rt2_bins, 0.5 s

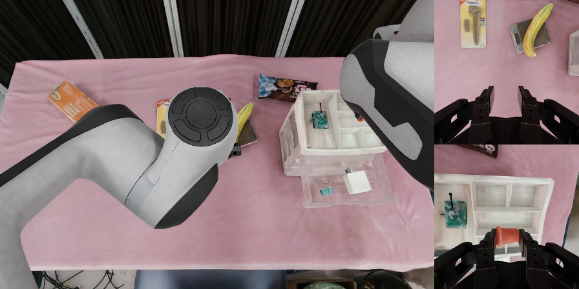R 543 -383 277, 0 -12 -99, 5 -99 12, 29. L 440 -14 263, 21 1 -98, 4 -100 0, 34. Camera 234 -35 849, 37 0 -93, 0 -100 0

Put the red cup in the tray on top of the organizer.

0 128 128 97 128 128 127 255 128 128 128 128 128 128 154
